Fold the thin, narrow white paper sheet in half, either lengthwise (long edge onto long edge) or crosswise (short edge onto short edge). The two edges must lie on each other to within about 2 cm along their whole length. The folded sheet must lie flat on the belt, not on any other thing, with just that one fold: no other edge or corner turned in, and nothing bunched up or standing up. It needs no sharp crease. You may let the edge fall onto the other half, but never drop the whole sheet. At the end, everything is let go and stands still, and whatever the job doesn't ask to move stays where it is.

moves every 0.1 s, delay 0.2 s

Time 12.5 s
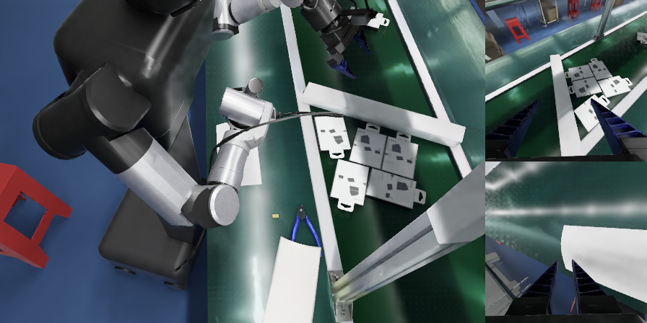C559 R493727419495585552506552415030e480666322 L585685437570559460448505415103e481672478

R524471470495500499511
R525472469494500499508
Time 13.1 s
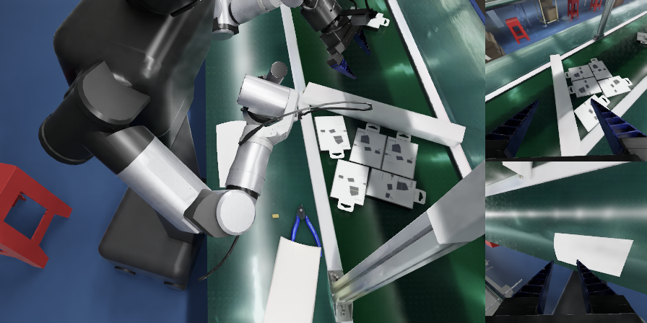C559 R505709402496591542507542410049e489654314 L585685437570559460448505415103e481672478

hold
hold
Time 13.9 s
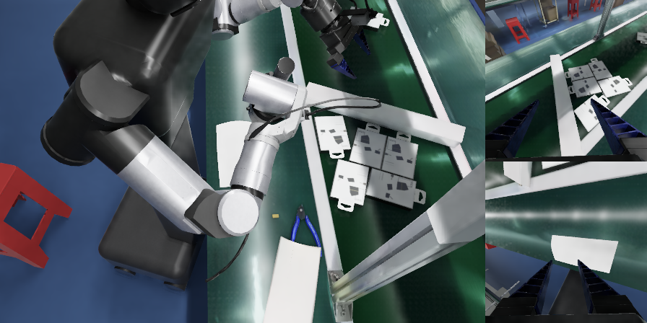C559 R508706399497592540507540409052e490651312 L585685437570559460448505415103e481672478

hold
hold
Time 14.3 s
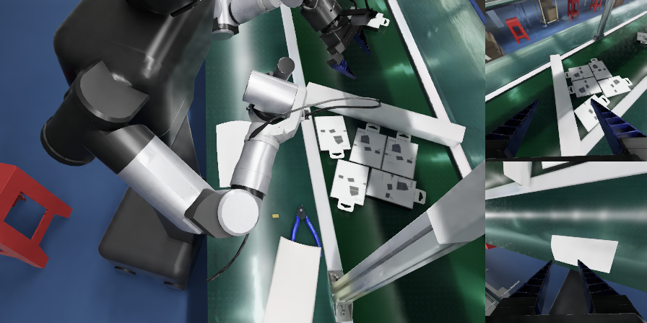C559 R508706399497592540507540409052e490651312 L585685437570559460448505415103e481672478

hold
hold
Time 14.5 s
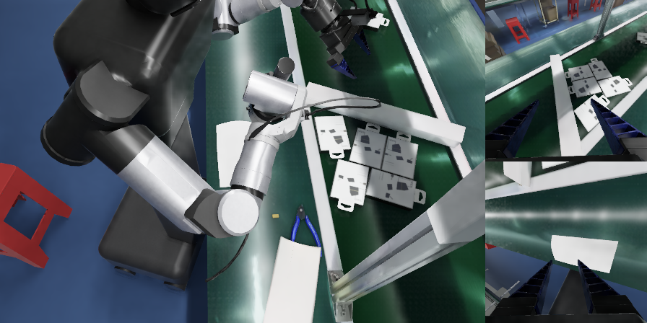C559 R508706399497592540507540409052e490651312 L585685437570559460448505415103e481672478

done
